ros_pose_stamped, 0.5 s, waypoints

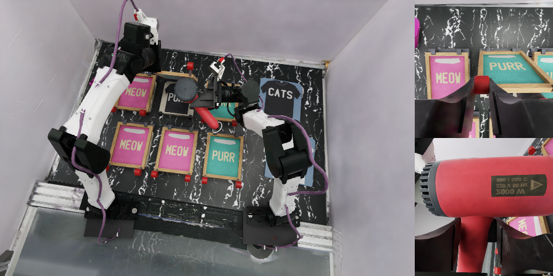R 360 9 218, -6 99 9, 35 10 -93, 54. L 518 158 217, 73 -6 -68, -8 -100 0, 20. Camera 38 -43 856, 30 0 -95, 4 -100 1
right_pose: {position: {x: 0.3597, y: 0.0090, z: 0.2182}, orientation: {x: -0.661, y: -0.142, z: -0.109, w: 0.729}}
right_gripper: {position: 0.0535}
left_pose: {position: {x: 0.5182, y: 0.1583, z: 0.2174}, orientation: {x: 0.917, y: -0.036, z: 0.398, w: 0.016}}
left_gripper: {position: 0.0200}

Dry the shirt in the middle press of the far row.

right_pose: {position: {x: 0.3577, y: 0.0024, z: 0.2143}, orientation: {x: -0.668, y: -0.133, z: -0.084, w: 0.727}}
right_gripper: {position: 0.0345}
left_pose: {position: {x: 0.5195, y: 0.1582, z: 0.2179}, orientation: {x: 0.916, y: -0.036, z: 0.399, w: 0.015}}
left_gripper: {position: 0.0170}
